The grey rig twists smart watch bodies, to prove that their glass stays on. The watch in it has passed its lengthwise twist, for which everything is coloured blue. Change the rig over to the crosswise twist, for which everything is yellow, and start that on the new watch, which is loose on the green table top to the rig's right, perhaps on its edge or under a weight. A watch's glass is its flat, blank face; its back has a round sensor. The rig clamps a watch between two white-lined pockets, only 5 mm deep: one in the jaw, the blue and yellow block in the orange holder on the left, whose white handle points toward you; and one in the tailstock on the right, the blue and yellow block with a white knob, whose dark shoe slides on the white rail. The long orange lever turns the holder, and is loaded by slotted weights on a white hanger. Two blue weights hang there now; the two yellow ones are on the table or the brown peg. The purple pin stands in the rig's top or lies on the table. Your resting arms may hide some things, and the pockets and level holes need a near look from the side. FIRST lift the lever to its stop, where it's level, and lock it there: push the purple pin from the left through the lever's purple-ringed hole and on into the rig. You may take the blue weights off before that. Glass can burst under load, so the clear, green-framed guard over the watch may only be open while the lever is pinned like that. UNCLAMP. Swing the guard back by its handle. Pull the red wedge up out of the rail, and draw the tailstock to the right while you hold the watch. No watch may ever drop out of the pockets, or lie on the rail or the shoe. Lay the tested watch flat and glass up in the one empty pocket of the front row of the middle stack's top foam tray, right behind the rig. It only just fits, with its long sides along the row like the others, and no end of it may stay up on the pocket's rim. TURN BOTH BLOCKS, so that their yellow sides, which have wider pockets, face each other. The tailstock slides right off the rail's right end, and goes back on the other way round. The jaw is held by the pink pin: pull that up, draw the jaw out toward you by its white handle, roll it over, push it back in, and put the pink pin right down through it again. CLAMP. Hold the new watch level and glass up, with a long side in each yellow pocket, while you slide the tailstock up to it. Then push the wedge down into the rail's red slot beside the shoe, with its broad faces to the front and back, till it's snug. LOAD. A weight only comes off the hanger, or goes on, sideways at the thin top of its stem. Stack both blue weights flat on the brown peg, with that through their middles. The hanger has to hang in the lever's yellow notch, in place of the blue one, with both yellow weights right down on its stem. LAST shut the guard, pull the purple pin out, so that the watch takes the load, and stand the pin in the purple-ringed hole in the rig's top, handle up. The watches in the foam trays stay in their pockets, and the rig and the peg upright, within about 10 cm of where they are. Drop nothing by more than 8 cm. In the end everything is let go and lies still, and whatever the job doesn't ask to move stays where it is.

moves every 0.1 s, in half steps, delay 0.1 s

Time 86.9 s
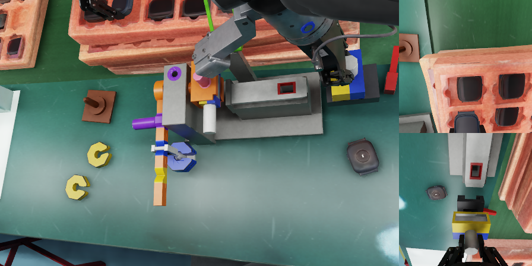C566 R504635305527596498502502600020e551544270 L416638350518598499509499600040e368540290

R483494508
R494496505
hold
hold
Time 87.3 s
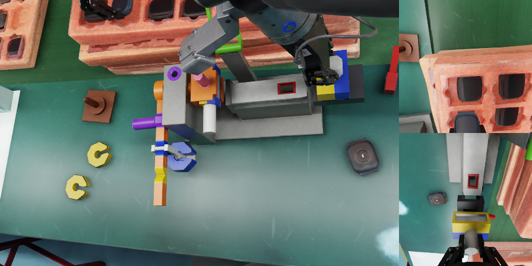C566 R501635306528596498502501600020e548543272 L416638350518598499509499600040e368540290

hold
R498498502 L502500500498500500490
R494496501502500502490 L504502500
R492496501 L506502499
R490496501e490478503 L506504499
R488496503e484474504 L504506500
